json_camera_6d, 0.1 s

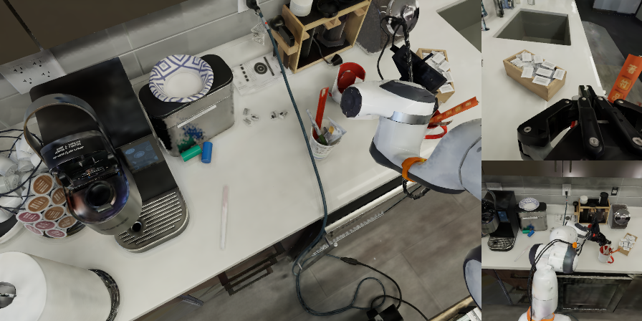R 524 -184 904, 83 -17 53, 46 74 -48, 5. Camera 902, 0 -43 -90
{"arm": {"position": [0.524, -0.184, 0.904], "rotation": [0.315, -0.646, -0.696, 0.463, 0.745, -0.481], "gripper": 0.005}}

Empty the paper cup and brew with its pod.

{"arm": {"position": [0.523, -0.184, 0.904], "rotation": [0.315, -0.645, -0.696, 0.463, 0.745, -0.481], "gripper": 0.000}}
